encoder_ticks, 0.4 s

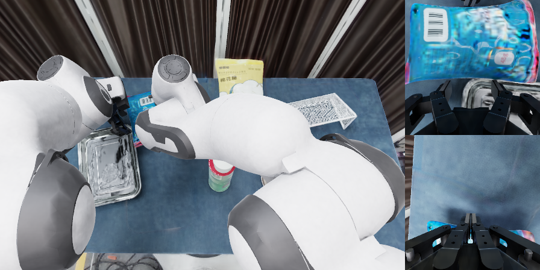R joints 23 44 10 -98 -4 158 57, 625 152 64, 21 22 -95, -90 -32 -28, 1. L joints -12 29 17 -121 -39 145 60, 579 278 54, 7 -22 -97, -93 -36 1, 60. Camera 200 -1 863, 39 3 -92, 3 -100 -2
2310,2543,2161,937,2004,3844,2694,1,1909,2376,2247,674,1600,3701,2734,60

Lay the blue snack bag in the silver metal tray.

2412,2484,2122,855,1995,3871,2822,0,1934,2289,2253,562,1598,3724,2812,60
